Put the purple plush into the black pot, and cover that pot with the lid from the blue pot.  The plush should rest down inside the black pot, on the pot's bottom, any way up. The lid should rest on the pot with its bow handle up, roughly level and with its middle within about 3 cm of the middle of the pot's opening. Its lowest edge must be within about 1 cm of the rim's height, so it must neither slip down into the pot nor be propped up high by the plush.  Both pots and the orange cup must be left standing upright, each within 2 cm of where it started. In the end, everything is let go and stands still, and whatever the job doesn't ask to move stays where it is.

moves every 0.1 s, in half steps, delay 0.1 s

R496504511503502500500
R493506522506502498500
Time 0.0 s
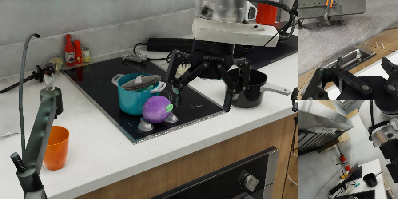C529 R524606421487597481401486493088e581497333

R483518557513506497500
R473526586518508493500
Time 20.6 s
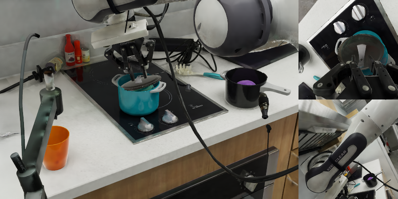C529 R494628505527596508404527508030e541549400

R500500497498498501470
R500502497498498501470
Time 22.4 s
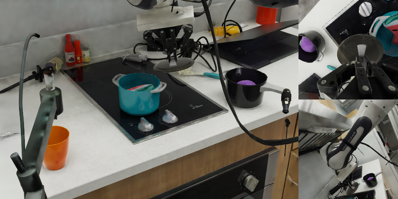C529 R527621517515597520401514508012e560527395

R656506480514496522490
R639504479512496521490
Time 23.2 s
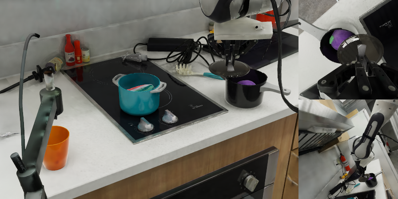C529 R556624518504596528400503505012e574519391

R496486483502500506490
R496486483502500506490
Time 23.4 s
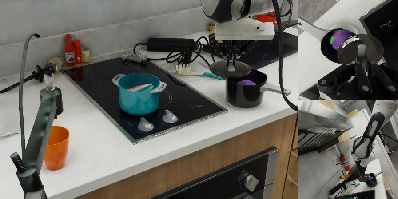C529 R555624518504596528400502505012e574519391

R498486486502500506490
R500488484502500506490
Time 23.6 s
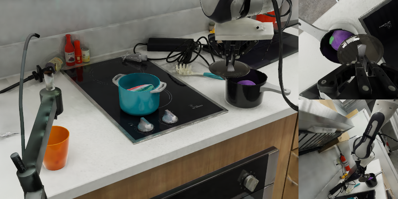C529 R555624518503596528400502505012e574518391

R501488486
R501492489
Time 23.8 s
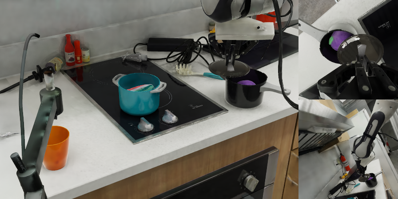C529 R555623517502596529400500505012e574517390

R500496494
hold
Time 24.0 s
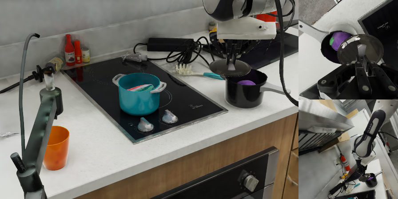C529 R555622516501596529400500505012e575517389

hold
R500502503
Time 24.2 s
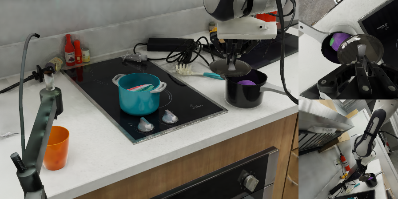C529 R555622516501596529400500505012e575516388

R498502504
R500502506
R500502506
R500502506
R500502506
R500502506
R500502506
R500502506
R500502506
R500502506
R500502506
R500500506
R500500506
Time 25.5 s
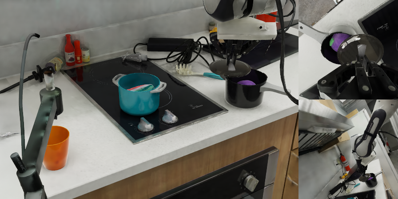C529 R555622516501596529400500505011e575517388

hold
hold
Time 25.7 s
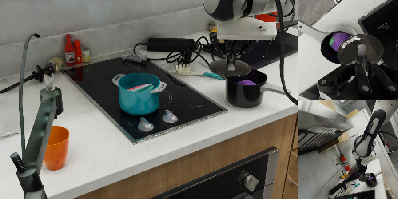C529 R555622516501596529400500505011e575517389

hold
hold
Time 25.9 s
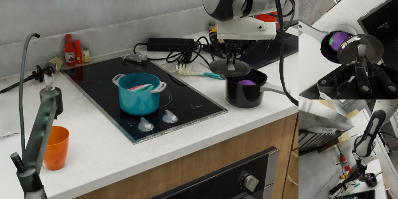C529 R555622516501596529400500505011e575517389

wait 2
R512500498
R526500499
R543500501
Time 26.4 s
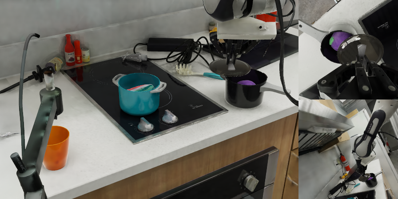C529 R557622517501596529400500505011e575517389

R554500502
R554506502498500501490
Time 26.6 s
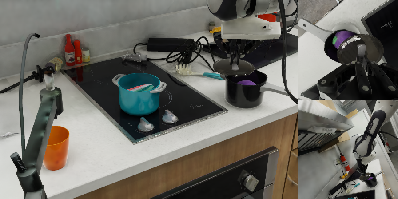C529 R561622517501596529400500505011e577517389

R548510501
R534518500
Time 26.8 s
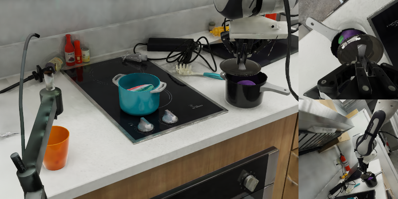C529 R565623518501596529400500505011e578517389

R520526499
R507528499
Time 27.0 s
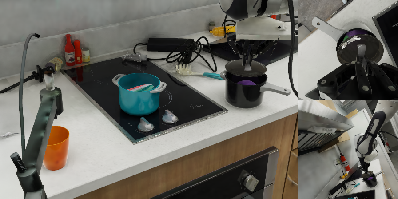C529 R568624518501596528400500505011e578517390

R500528497
R497520497
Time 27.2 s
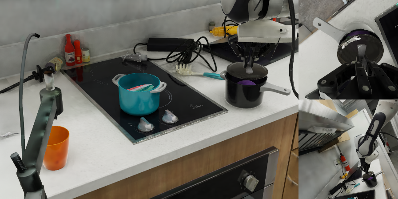C529 R568627518501596528400500505011e578518391

R496514495
R498506494
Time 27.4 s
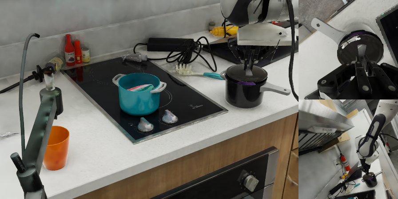C529 R568628518501596528400500505011e578519391

R498502494
R498500494
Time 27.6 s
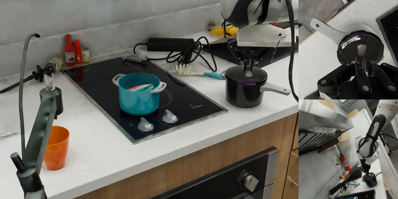C529 R568628518501596529400500505011e578519392

R498500494
R498500494
R499502493
